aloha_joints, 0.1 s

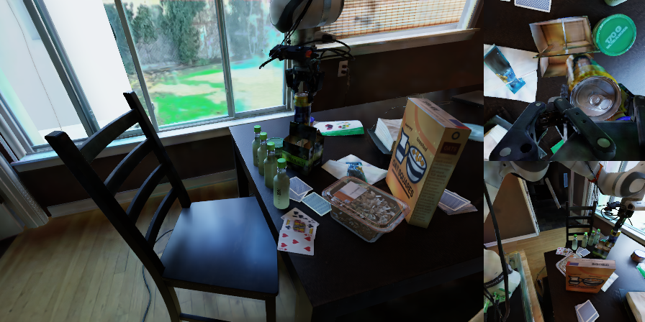R joints 2 44 -17 -72 11 114 62, 732 -129 242, -2 -2 -100, 97 24 -2, 59. Camera 95 396 514, 78 -33 -53, -44 -89 -8
[0.034, 0.768, -0.295, -1.262, 0.193, 1.992, 1.085, 0.67]

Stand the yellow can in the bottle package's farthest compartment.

[0.018, 0.765, -0.268, -1.300, 0.199, 2.049, 0.923, 0.21]
